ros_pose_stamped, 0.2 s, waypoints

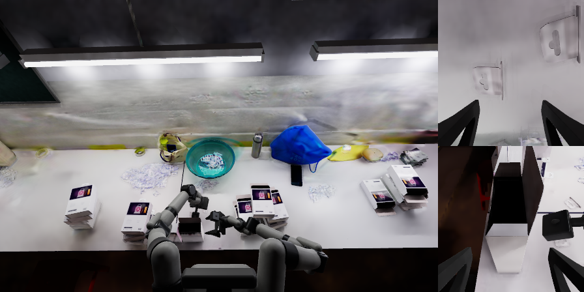R 316 74 175, 0 90 -43, 100 0 -1, 73. L 487 131 46, 13 -2 -99, 17 98 0, 59. Camera -90 -18 1289, 65 2 -76, 0 -100 -3
right_pose: {position: {x: 0.3165, y: 0.0742, z: 0.1750}, orientation: {x: -0.599, y: -0.597, z: -0.376, w: 0.379}}
right_gripper: {position: 0.0730}
left_pose: {position: {x: 0.4869, y: 0.1310, z: 0.0456}, orientation: {x: 0.087, y: 0.994, z: -0.005, w: 0.067}}
left_gripper: {position: 0.0586}

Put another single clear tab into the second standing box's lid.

right_pose: {position: {x: 0.3164, y: 0.0746, z: 0.1752}, orientation: {x: -0.602, y: -0.593, z: -0.376, w: 0.381}}
right_gripper: {position: 0.0735}
left_pose: {position: {x: 0.4852, y: 0.1139, z: 0.0465}, orientation: {x: 0.088, y: 0.994, z: -0.005, w: 0.067}}
left_gripper: {position: 0.0475}
